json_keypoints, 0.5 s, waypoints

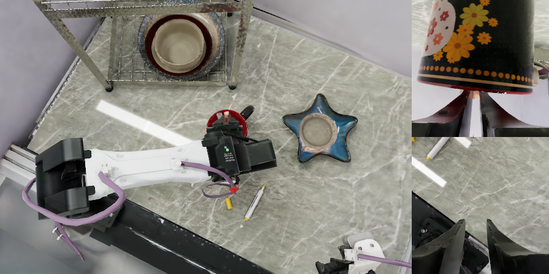R 141 -282 176, 49 40 -77, 64 -77 0, 30. L 345 37 132, 52 16 -84, -45 89 -11, 11. Camera 153 -3 777, 20 11 -97, 43 -90 -1
{"right": {"points": [81.8, -330.9, 268.0, 124.9, -263.0, 175.4, 157.0, -301.7, 175.6]}, "left": {"points": [281.8, 18.0, 232.2, 337.7, 50.6, 129.9, 351.6, 23.3, 133.4]}}

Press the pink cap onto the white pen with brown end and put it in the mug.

{"right": {"points": [81.1, -330.2, 267.6, 122.6, -260.7, 175.4, 155.4, -299.0, 175.2]}, "left": {"points": [276.5, 13.2, 231.3, 335.9, 40.4, 130.1, 345.0, 22.7, 132.7]}}
